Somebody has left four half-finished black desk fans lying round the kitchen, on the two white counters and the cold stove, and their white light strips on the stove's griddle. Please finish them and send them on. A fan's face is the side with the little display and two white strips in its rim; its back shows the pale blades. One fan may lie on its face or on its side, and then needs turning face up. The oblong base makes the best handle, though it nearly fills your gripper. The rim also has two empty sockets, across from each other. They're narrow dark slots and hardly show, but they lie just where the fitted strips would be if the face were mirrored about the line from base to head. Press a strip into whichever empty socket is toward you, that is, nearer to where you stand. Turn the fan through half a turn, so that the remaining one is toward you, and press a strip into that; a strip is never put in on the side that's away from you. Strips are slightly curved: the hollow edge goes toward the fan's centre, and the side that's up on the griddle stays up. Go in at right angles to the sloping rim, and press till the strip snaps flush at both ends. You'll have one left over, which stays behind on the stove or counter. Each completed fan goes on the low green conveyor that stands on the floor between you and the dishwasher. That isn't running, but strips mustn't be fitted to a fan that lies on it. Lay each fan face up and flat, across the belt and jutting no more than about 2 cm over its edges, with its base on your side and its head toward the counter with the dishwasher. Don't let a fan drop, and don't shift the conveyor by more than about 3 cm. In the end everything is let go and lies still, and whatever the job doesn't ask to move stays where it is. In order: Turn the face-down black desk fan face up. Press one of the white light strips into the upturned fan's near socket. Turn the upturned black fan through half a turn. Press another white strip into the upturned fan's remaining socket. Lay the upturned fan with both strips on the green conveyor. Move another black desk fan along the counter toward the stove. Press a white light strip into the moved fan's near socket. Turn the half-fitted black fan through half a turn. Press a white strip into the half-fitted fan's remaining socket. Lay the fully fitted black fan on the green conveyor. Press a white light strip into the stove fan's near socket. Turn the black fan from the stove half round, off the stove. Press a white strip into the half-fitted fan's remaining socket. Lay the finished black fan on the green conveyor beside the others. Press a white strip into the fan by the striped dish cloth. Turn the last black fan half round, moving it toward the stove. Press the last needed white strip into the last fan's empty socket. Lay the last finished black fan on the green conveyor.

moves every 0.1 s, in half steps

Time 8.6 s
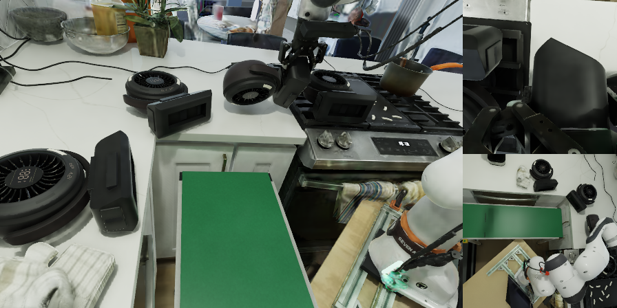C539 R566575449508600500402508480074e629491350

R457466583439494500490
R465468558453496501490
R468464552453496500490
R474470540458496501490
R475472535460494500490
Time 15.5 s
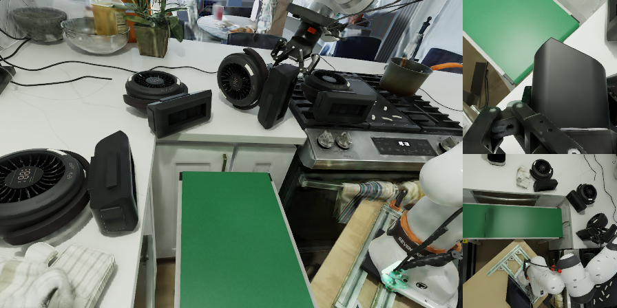C539 R551576437461582457421495561074e630493361

R500534500
R500534500
R501534502
R501534502
R501532502
R501532502
R501532502
R501534502
R501532502
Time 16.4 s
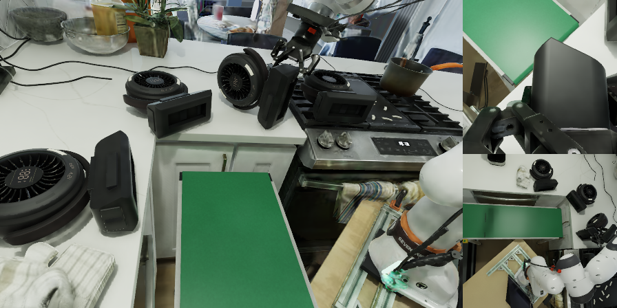C539 R551576437461582457421495561074e630493361

R501526502500498500514
R501520502499498498514
R501514502499498498514
R502508499499498498509
R508508507
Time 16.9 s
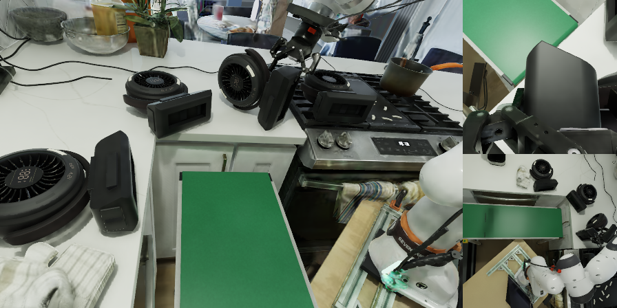C539 R551575437461582457421494561088e630493361

R514508513
R528480528
R540450543
R549428547500496496500
R551418548503494492500
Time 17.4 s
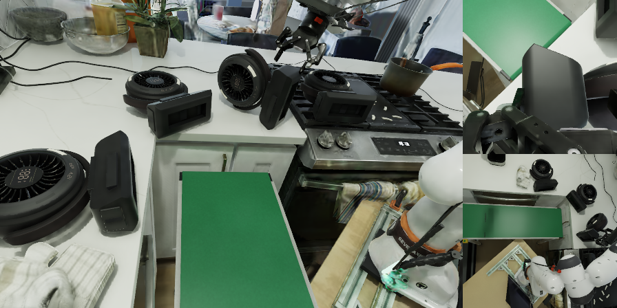C539 R555567442459582460422491563088e631492361

R541430533511494483500
R530448514518496473500
R512470489530498462500
R499484467538498456500
R486492455549500450500
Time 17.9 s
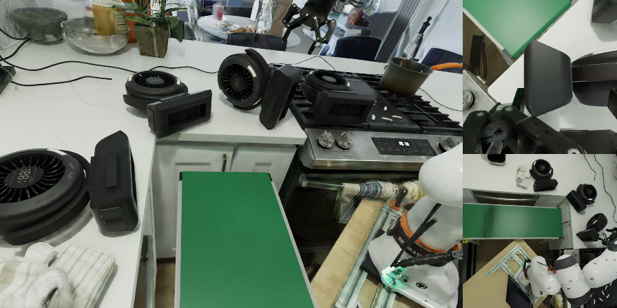C539 R556555444471592474421492561088e631491355

R483500450553502450500
R487508448557504449500
R492516450558504450500
R495520455558504450500
R494522458559502452500
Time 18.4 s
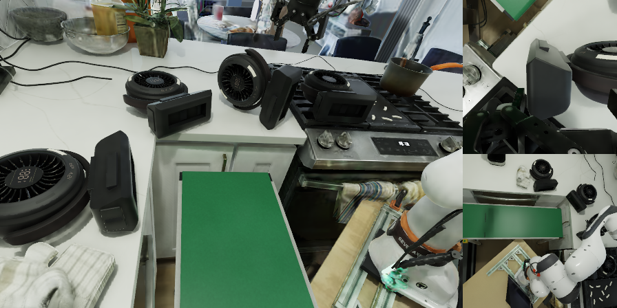C539 R550552434499600508420494560088e630489338

R493522461559502452500
R491520464560502454500
R490522467560502454500
R487524471560502456500
R485524471559502457500
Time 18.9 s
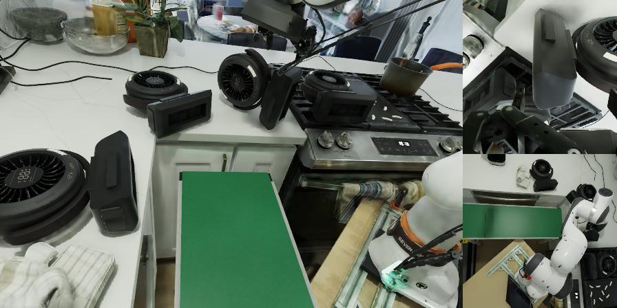C539 R545555424525586544420493560088e628490329

R485524471558502455500
R485524476554502457500
R483524484551502458500
R495528512535502471500
R503532537519500484500
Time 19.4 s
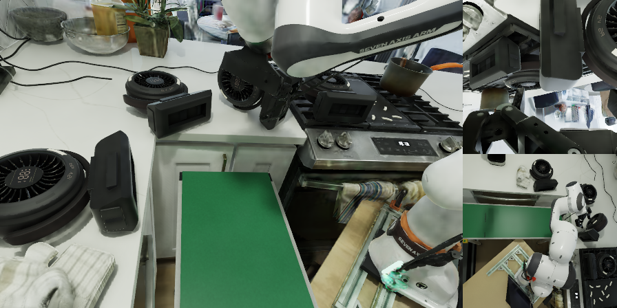C539 R543560416543560567419493558088e624491332

R508522546507500492500
R507510541502500495500
R498502528
R494498519
R490496516
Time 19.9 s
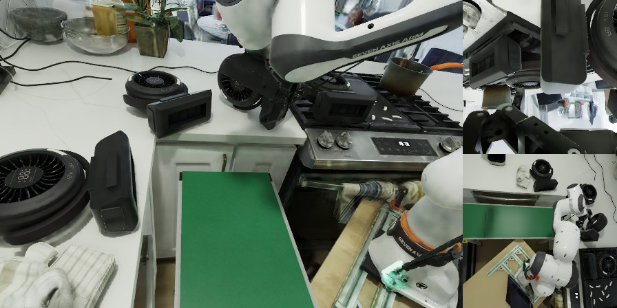C539 R545562420546559567420494560088e623491335

R490496516
R491498513
R491502509
R492502506
R495500503
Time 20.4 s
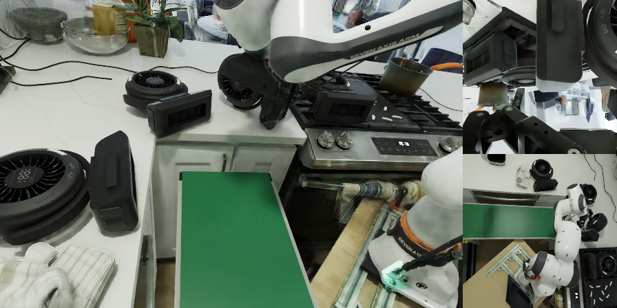C539 R544562422545557568419494559088e622491337

R496498500
hold
R501498497
R504498498
R504498498
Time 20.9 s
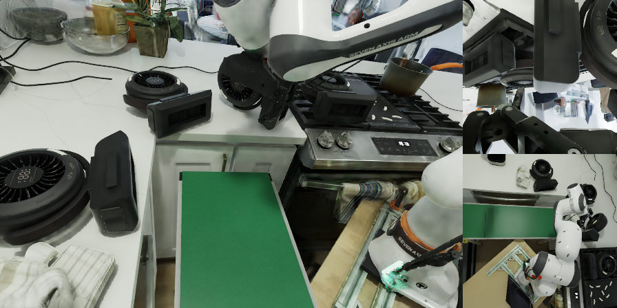C539 R544562422545558568419494558088e622491337

R504498500
R504498500
R504498498
R504498498
R504498498
R504498498
R504498498
R504498498
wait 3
R513510509502496499500
R523520519502494499500
R532530531503490501500
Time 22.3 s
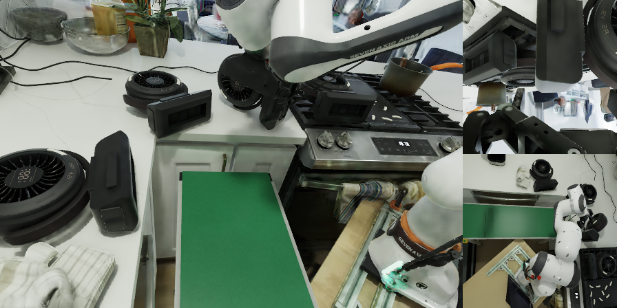C539 R545563423545558568418496558088e623491336

R534538536503486501500
R533538539503488501500
R533536539503492501500
R530536541503494501500
R525536544
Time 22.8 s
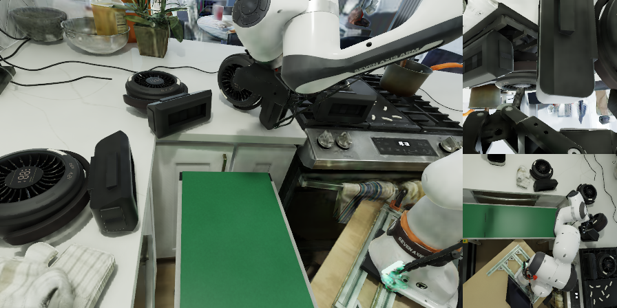C539 R551569429543557570416496555088e625491333

R516530537
R514528536
R507526532
R504526529
R503526528
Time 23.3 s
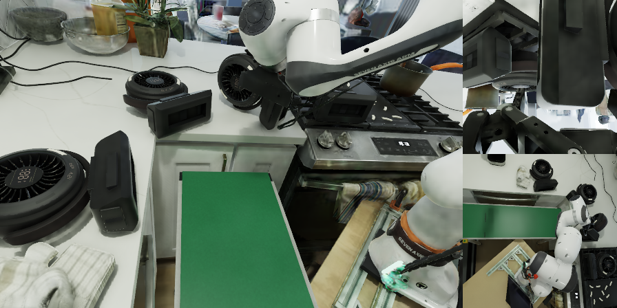C539 R554571434543556571416497554088e625491334

R502528526
R501530524
R500528522501498506500
R500528522501498506500
R500528522501498506500
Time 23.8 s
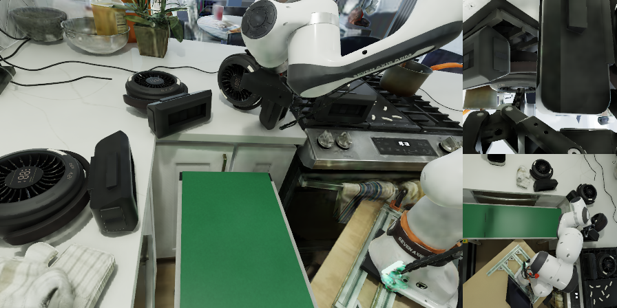C539 R556573437543556571416497553088e625490335

R498526519501500506500
R496524513501500506500
R494522510501500506500
R492520511501500506500
R492518511502500508500
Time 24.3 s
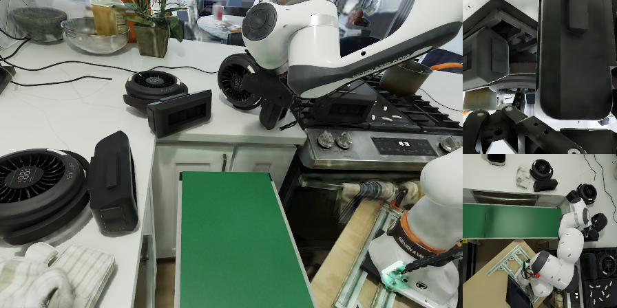C539 R556574438543556571416497554088e624490336

R493516508501498506500
R496512505
R498506501
hold
R498498496
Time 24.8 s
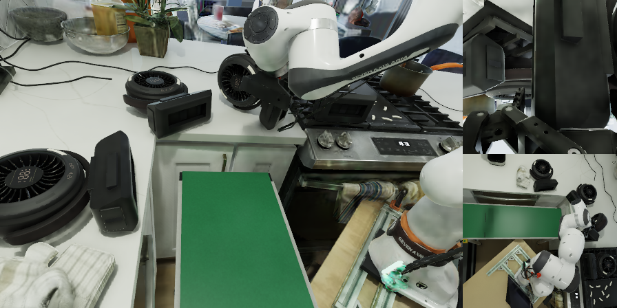C539 R556577439541557571415494553088e624491337

R499496498
R502496499
R503496501
R503496501
R502496499
R502496499
R502496499
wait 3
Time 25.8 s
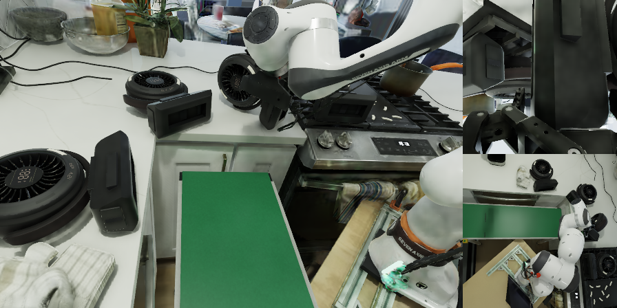C539 R555576439541557571415494553088e624491337

R502500499500500500460
R502502499500500500460
R502502499500500500460
R504504498499502498460
R504504500499502498460
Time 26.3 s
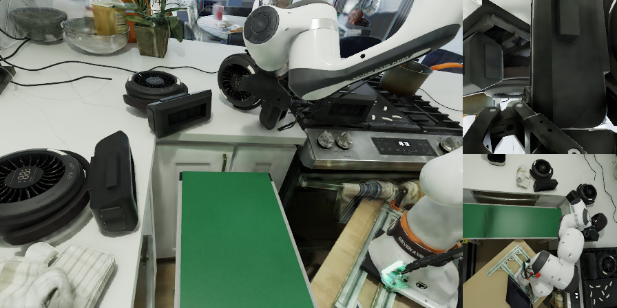C539 R555576439540557572415494552074e624491336

R504504500499502498460
R504504500
R504504500
R504504500
R504504500
R504504500
R504504500
R504486500
R504466500
R492454488489506505490
R478440480479510511490
R458438465467514519490
R438438458459514525490
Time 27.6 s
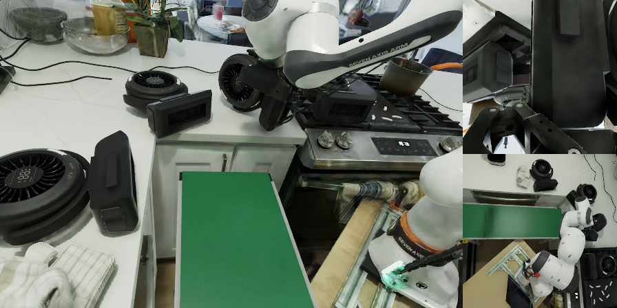C539 R554574435542567562419497559074e624491337

R421442455456516529490
R412448455453516531490
R426472470464512523490
R442494487475506517490
R459498499488502511490
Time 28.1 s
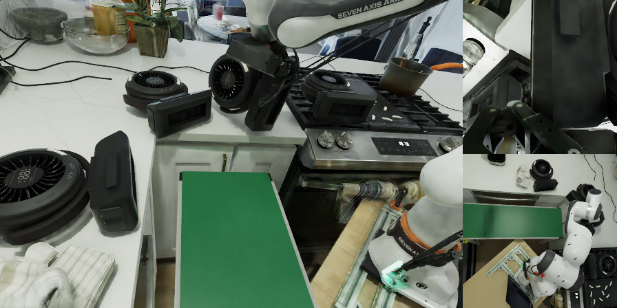C539 R546572428538583541425501566074e623491342

R469492500493500508490
R473478500498500505490
R471472501499498507490
R471472501501498506490
R473472500501498506490
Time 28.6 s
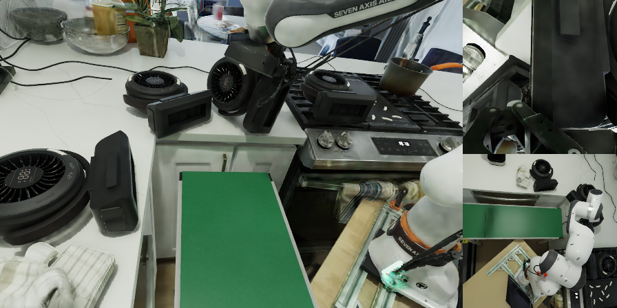C539 R545573428537584540425502566074e623491345

R476474501501498506490
R486480503
R496488502
R503496501
R504502500
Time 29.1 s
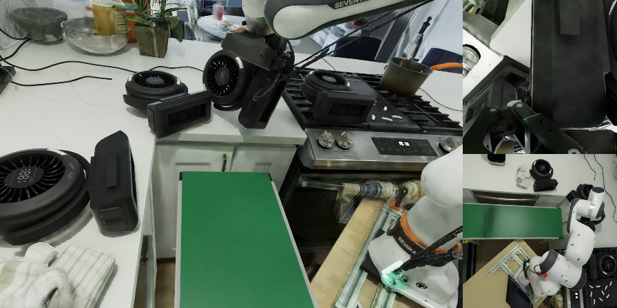C539 R542570429535585540425499566074e622491345

R504504500
hold
hold
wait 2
R516508514488500511490
R532514531477500521490
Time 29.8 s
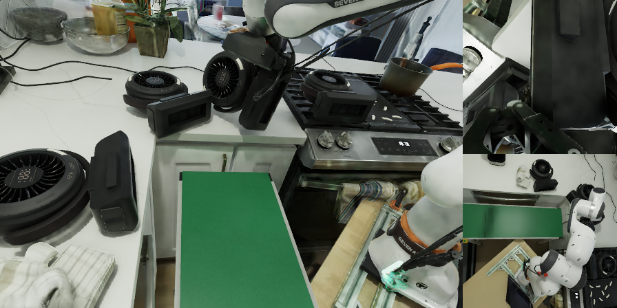C539 R543572428533587536425502566074e623491345

R547518552468500530490
R558518569466500535490
R562522574467500537490
R560528568467500537490
R554536562468500539490
